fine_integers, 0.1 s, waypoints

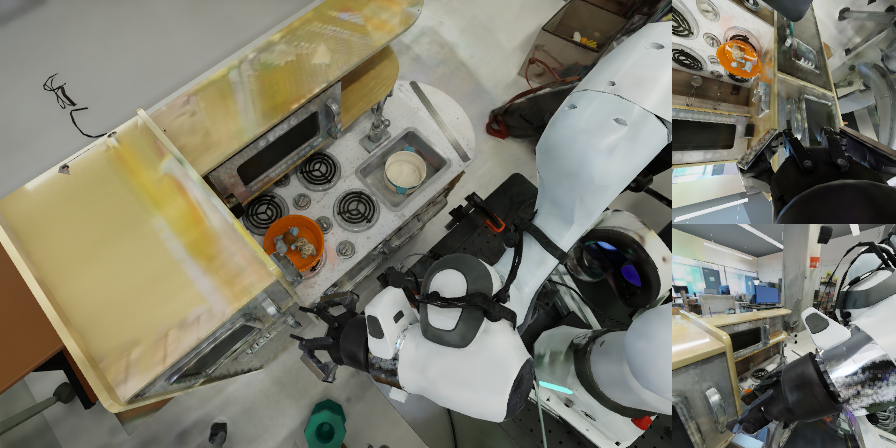R 372 352 339, 64 42 -64, -55 84 0, 43. Camera 306 333 973, 25 -20 -95, -63 -78 0
37200,35222,33881,-6537,21864,3086,4265

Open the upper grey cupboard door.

39280,36515,31815,-6637,21891,3111,4270
